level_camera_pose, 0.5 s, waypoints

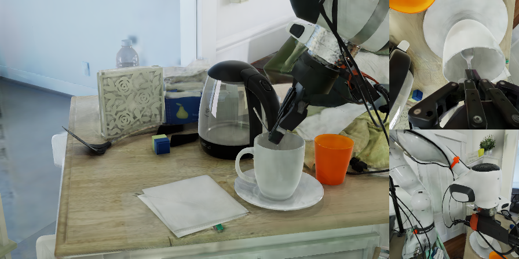R 153 376 886, -43 90 5, -12 -1 -99, 6. Camera 498, 0 38 93, 100 0 0
R538594472457590505488499401006

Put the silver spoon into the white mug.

R537599471455589505489500401000
